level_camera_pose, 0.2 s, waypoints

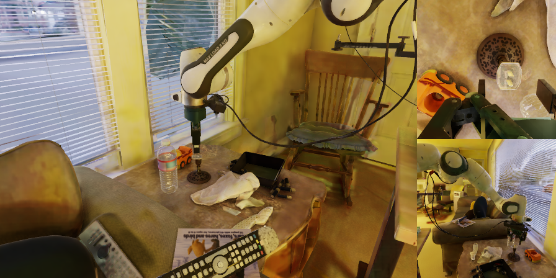R -50 416 868, 0 100 0, 7 0 -100, 64. Camera 544, -1 40 91, 100 1 0
R487604467500600500507500400064

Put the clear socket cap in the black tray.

R488606467500600500506500400064
